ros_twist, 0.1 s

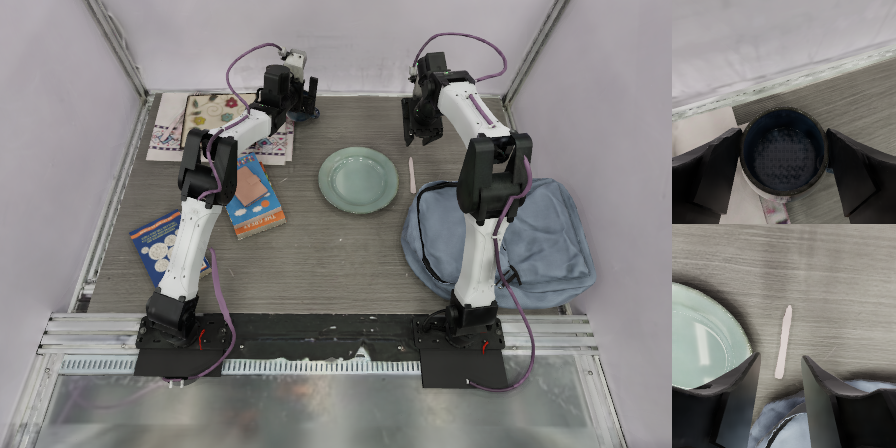R 479 -242 104, 42 3 -91, 8 -100 1, 41. L 671 76 73, 89 -29 -35, -31 -95 -1, 78. Camera -184 -14 863, 47 -2 -88, 0 -100 2

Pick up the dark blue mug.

right_twist: {linear: {x: 0.000, y: 0.000, z: 0.000}, angular: {x: 0.00, y: 0.00, z: 0.00}}
right_gripper: {position: 0.042}
left_twist: {linear: {x: -0.065, y: -0.125, z: -0.008}, angular: {x: 0.00, y: 0.01, z: -0.21}}
left_gripper: {position: 0.062}
